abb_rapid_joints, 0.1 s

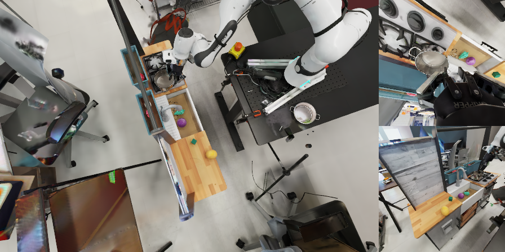R joints -60 71 42 -91 -50 155 -32, 676 -212 137, 31 19 -93, -52 85 0, 40. Camera 733 306 1244, -6 -19 -98, -96 29 0
MoveAbsJ [-60.4,71.3,42.2,-91.4,-49.7,154.9,-32.1], vmax, fine, tool0;
g_MoveTo 40.3;

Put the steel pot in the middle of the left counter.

MoveAbsJ [-60.6,72.3,42.6,-90.0,-49.4,154.8,-33.2], vmax, fine, tool0;
g_MoveTo 39.6;
